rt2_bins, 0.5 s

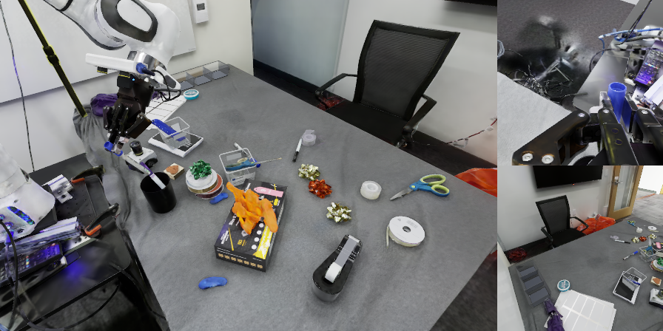R 269 -173 269, -70 -37 -60, -47 88 0, 16. Camera 255 -751 616, 41 63 -66, 81 -59 -5

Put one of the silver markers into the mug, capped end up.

0 126 127 122 128 131 130 255
